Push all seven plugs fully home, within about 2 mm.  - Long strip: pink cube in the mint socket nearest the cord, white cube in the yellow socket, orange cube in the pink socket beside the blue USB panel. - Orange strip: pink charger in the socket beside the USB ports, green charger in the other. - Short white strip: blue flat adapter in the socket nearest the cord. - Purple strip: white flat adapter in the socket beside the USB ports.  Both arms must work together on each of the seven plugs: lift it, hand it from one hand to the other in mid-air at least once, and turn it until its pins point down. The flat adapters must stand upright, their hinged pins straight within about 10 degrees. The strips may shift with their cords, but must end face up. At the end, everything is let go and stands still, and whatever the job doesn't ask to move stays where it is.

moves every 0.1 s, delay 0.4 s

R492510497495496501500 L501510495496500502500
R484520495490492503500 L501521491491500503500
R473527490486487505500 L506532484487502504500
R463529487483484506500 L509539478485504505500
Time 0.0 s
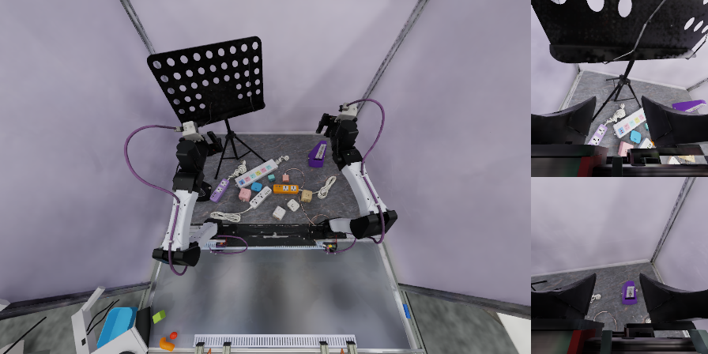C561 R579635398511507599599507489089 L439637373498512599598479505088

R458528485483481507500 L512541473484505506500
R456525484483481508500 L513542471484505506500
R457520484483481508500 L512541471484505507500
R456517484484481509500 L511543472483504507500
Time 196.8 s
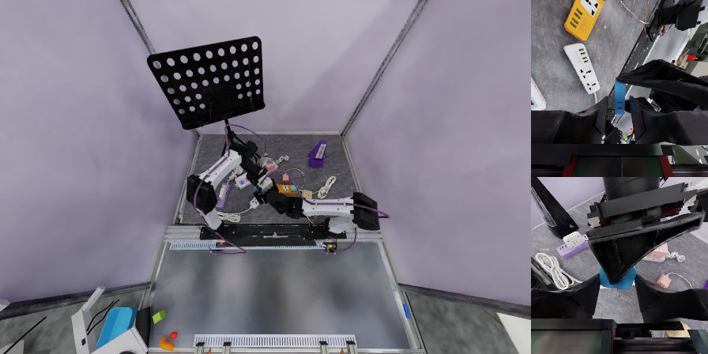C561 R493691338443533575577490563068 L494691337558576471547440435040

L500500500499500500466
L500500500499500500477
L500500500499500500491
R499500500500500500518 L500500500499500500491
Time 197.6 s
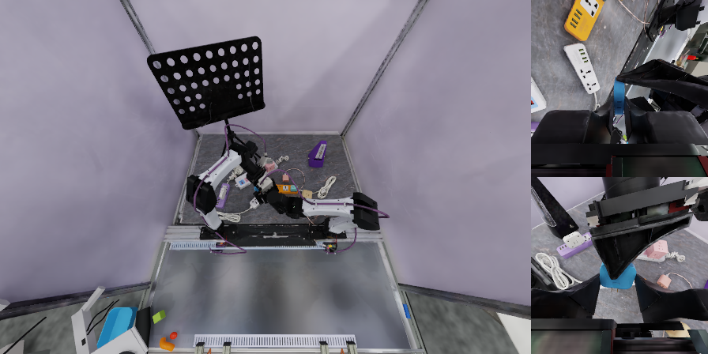C561 R493691338443533575577490563068 L494691337558576471546440435016

R521502489496507499500 L493500512506497505490
R531498480495510500500 L492501512510495506490
R538492473494511502500 L492502510512495507490
R538492476495511502500 L494501507512496506490
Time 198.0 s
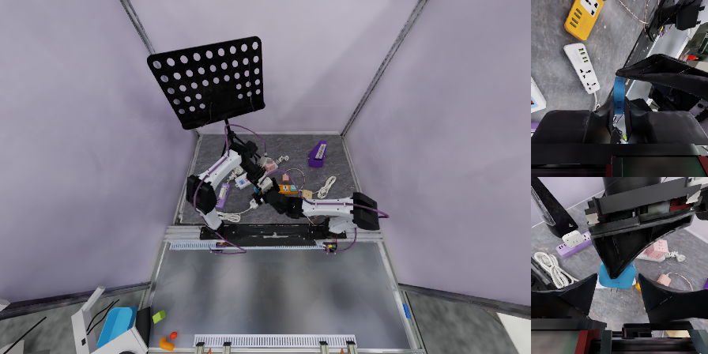C561 R494692337443534575577489563085 L494691337557577471547440435016

R545503487493515501500 L493503504513495506490
R551517496491519498500 L494506503514495507490
R547523501491518497500 L495507503512496507490
R548524501490519497500 L496506505514495507490
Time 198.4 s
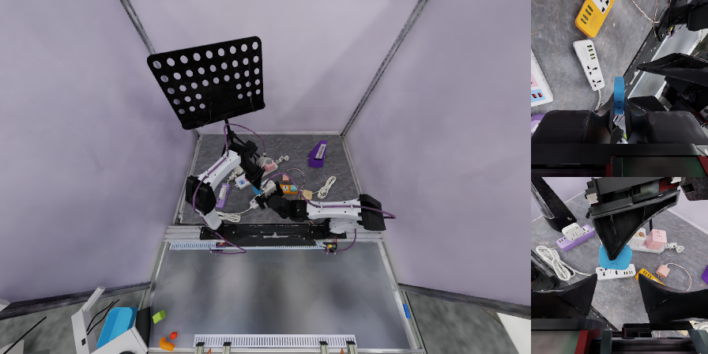C561 R499691331446537575579492561085 L492692339553581477552447434016

R550523501490520498500 L496507507515495508490
R543518501492517499500 L496507507513495506490
R547519502491519499500 L495506507514495507490
R550521503490521499500 L495507509515494507490
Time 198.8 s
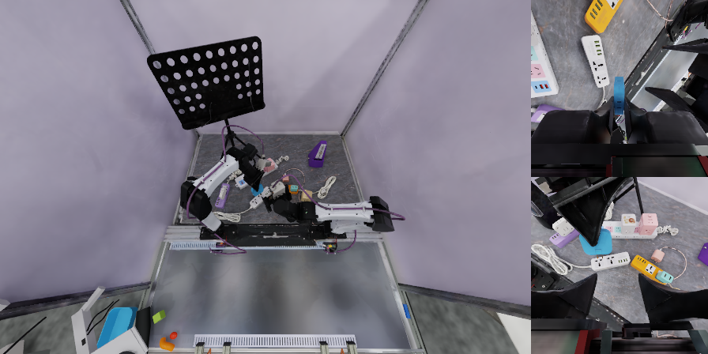C561 R509693328455543578586497552085 L490694337548587486557457430016

R543518503492519498500 L496507508513495506490
R546519502491520498500 L496506507514495506490
R548520501490521498500 L496506509516494507490
R555522502488524498500 L494509508518493508490
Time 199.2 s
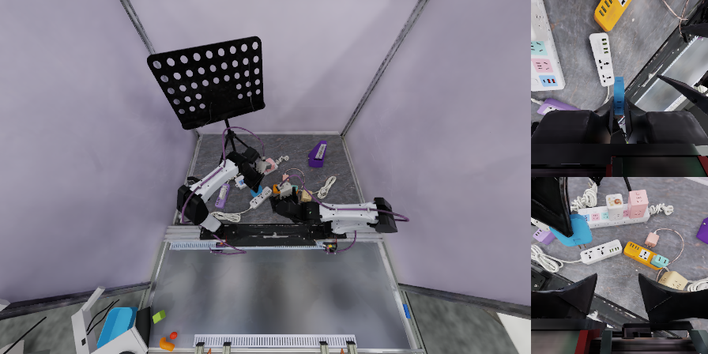C561 R519698327465552578591501540085 L488696336541591495562468428016

R558524501487524498500 L494509507519493509490
R557525499486523498500 L495508510520492508490
R556526497486522497500 L496507513521491507490
R551525499486521498500 L499512513520492506490
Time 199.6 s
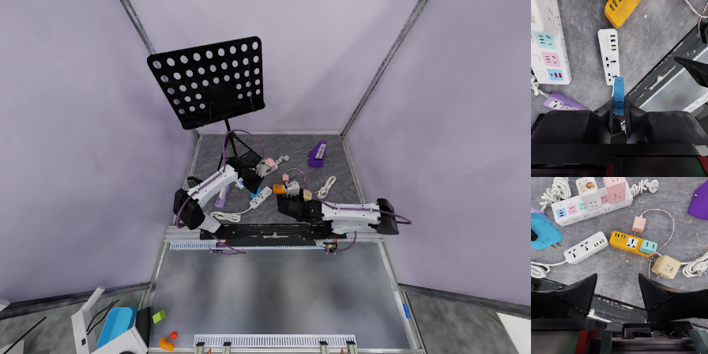C561 R529703327479559578597504524085 L486699335534594505566480427016

R546523500487519499500 L502517511519494504490
R533517499491513499500 L503513511515495502490
R527516499494509499500 L503512512512496500490
R523515500495507498500 L503509513509496499490
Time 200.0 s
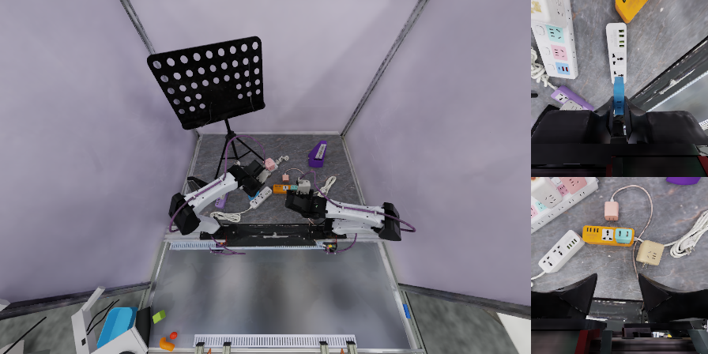C561 R544709329496569573600505501085 L484703333525595519569497427016

R523515503496508498500 L503510511508497499490
R520512505497507498500 L502510509506497499490
R515509504498505499500 L503509509506498499490
R511507502 L504505509506498499490
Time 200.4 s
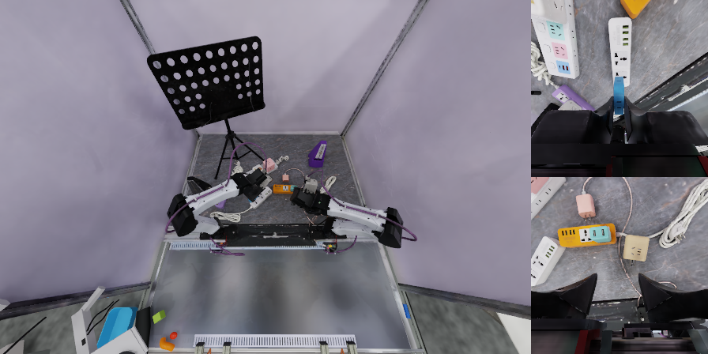C561 R553714330505575566599505486085 L484709332520594527569506428016

R510506501 L504503509505498499490
R510506501500501498500 L503503508505498499490
R511507502500502497500 L501505507504498500490
R512507502499503496500 L500506507504498501490
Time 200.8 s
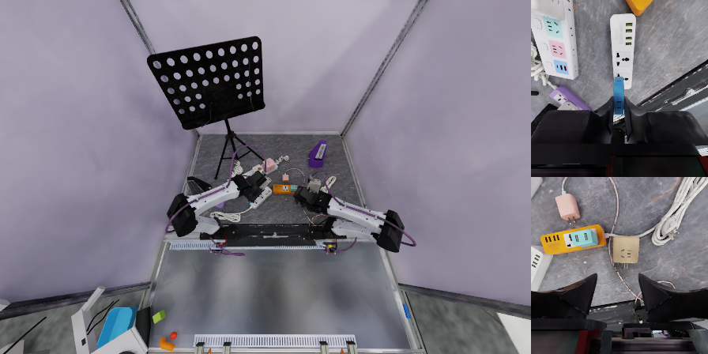C561 R558717331511577563597504478085 L483712332519594528570507429016

R512507502499502496500 L500505507504498501490
R510506501499502496500 L501504508504498500490
R509505499499501497500 L502503507504498500490
R507504499 L502502507504498500490
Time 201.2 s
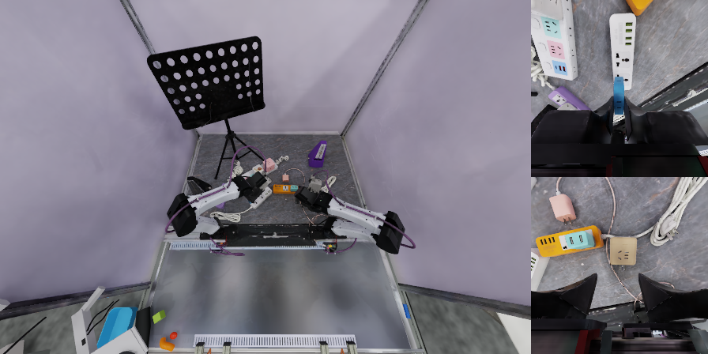C561 R559718332511577562597505477085 L483714332519594528570508429016

R507503498 L502501508504498500490
R507503498 L502501508504498500490
R507503498 L502501508504498500490
R506503499 L502501507503499500490
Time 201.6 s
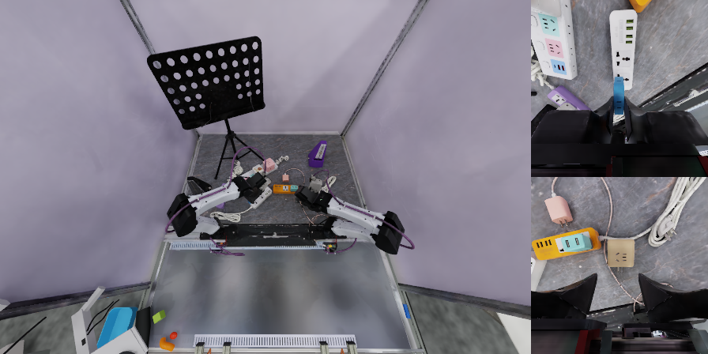C561 R560719333513577562597504475085 L483714331518594528570508429016

R505501499 L501502505
R504500499 L501502503
R503500500 L500502501
R503500500
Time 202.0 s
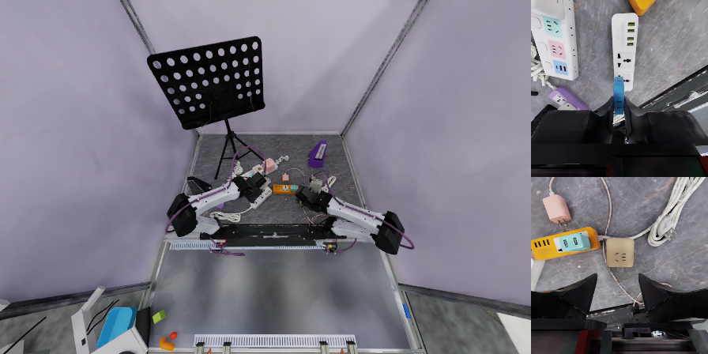C561 R561720332513578562597503475085 L483714332518594530570509429016

R503500500
hold
hold
hold
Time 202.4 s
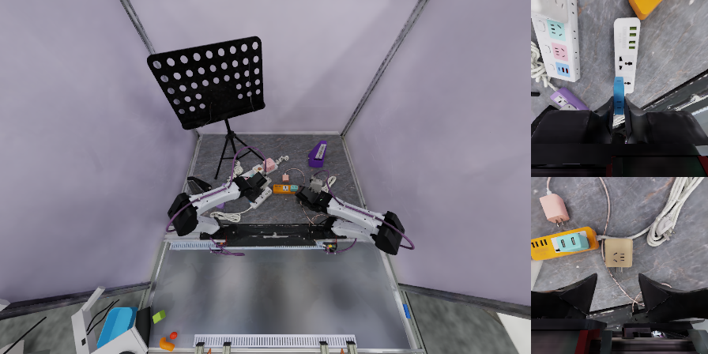C561 R561720332514578561597502475085 L484715334518593532571510430016

L501502501501500500490
L502503502
L502505501
L502506500
L501505499
L500504499500500500490
L501502500
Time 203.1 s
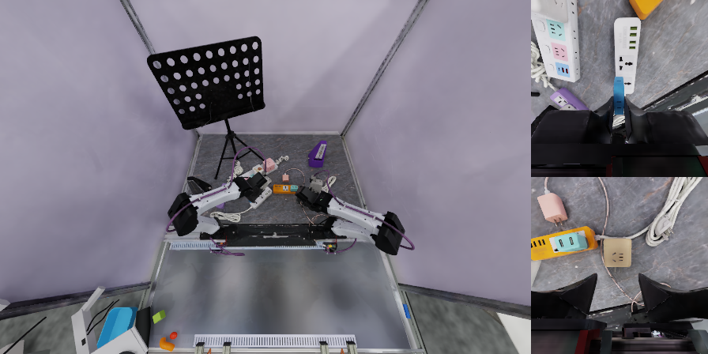C561 R562720332514578561597502475085 L484715334518593532571511430016

hold
hold
hold
hold
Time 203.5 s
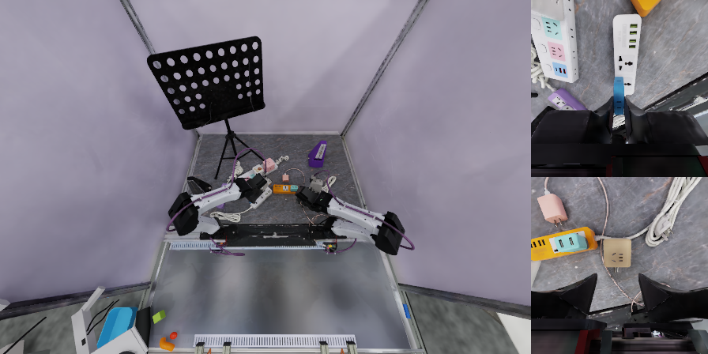C561 R562720332515578561597502475085 L483717333517593532570511430016

L501501500
L502502501
L502502501
L501503501
L500502500
L499503499
L499502499
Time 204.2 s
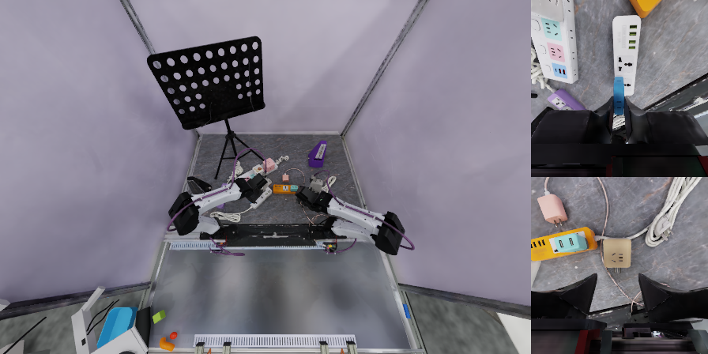C561 R562720332515578561597502475085 L484718334517593532570511430016

hold
hold
hold
hold
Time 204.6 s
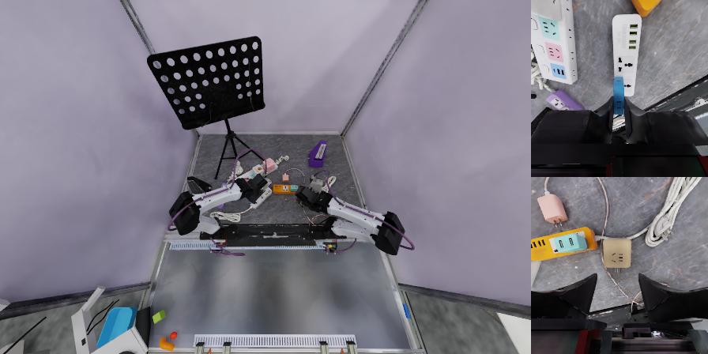C561 R562720332515578561597502475085 L484719333517593532570511430016

hold
L500503500
L500507500
L499510500498500499490
L497511499495500497490
L495513497492500496490
L493515495489501496490
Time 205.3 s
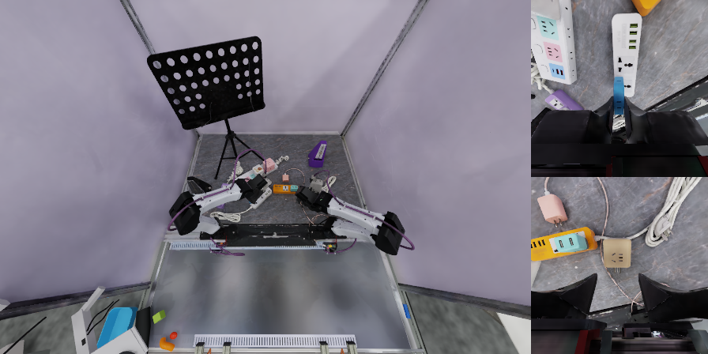C561 R562720332515578561597502475085 L484719333517593532571511430016

L494515495490501497490
L493518492491502501490
L491520490492503503490
L491517490492503504490
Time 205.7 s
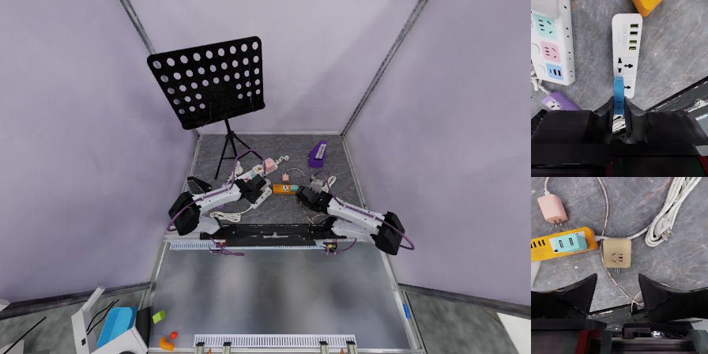C561 R562720332515578561597502475085 L483720334520593531572508431016

L490520489492503505490
L489522487491503505490
L488524486490503506490
L486526485490503507490
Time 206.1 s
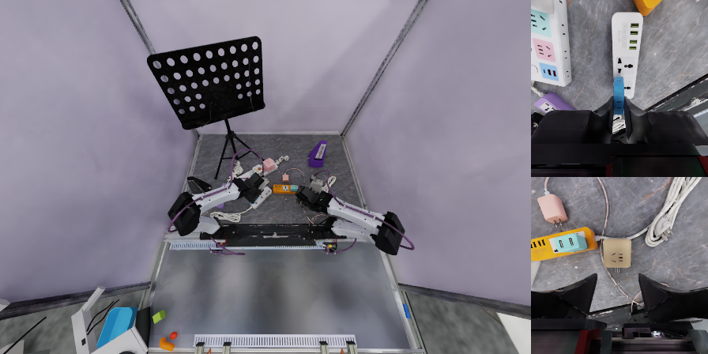C561 R562720332515578561597502475085 L483721334522593528573503431016

L485528483489503507490
L484529482488502508490
L500500500500500500490
L500500500
hold
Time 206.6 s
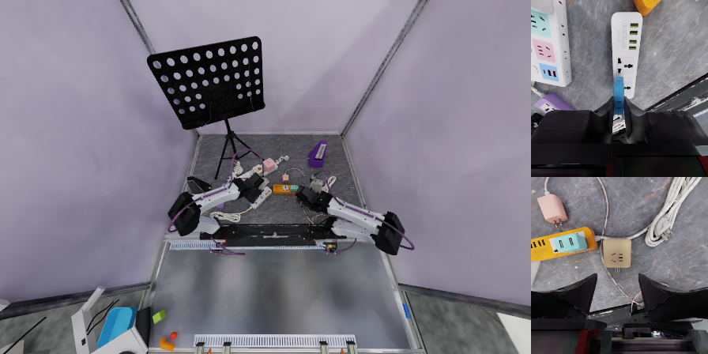C561 R562720332515578561597502475085 L483721334522593528572503431016

L499504499
R496501503501498501500 L499504499
R493502507502497502500 L500504498
R494506511502497502500 L500504498498500501531
R495509514502498502500 L500504499498500501531
R495511514501498502500 L496505496497500502526
R494512514501498503500 L492505493496500504500
R492511515501497504500 L491496492496500504500
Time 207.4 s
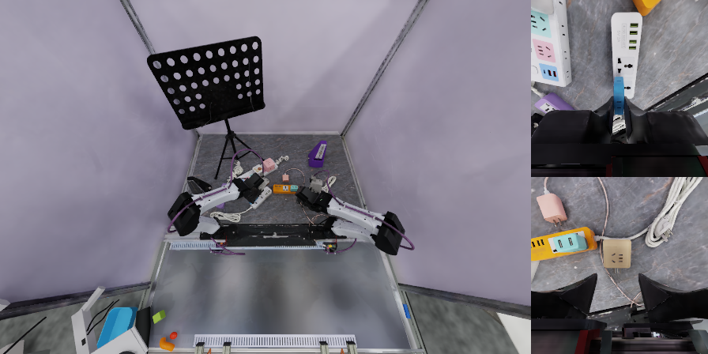C561 R562721333515577562597501476085 L483721334523593528572503431018

R492511515501497504500 L491487492495500504500
R491511514501497504500 L494477495497500503500
R491509512501497504500 L500468500
R491508510501497505500 L503466502501500498500
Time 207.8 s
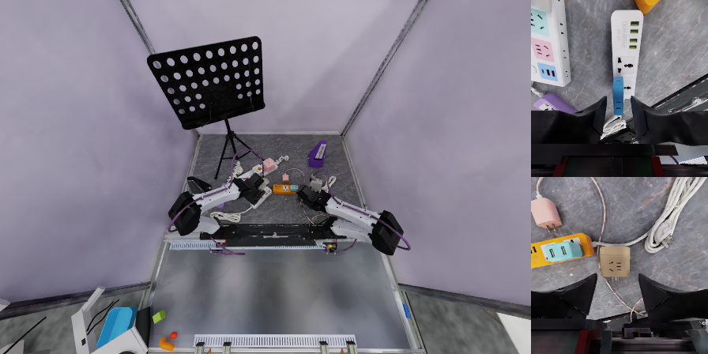C561 R564724336517576562597500475085 L483722333522594527572503431045

R490504508501497505500 L502473501
R491504507500497504500 L500478500
R491504505500497504500 L502480501500500499500
R492505505500498503500 L504480503501501498500
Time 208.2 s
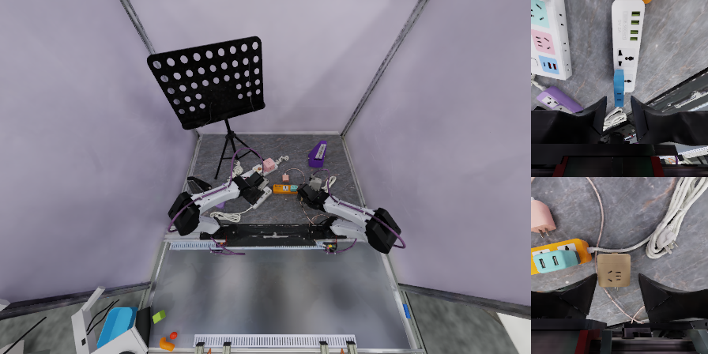C561 R565728339517576562597499474085 L481718332519595524572503431045

R493504504500498503500 L505481504502501497500
R493504504500499503500 L504482503502501497500
R494503504500499504500 L504483503
R495504503499499503500 L504484503
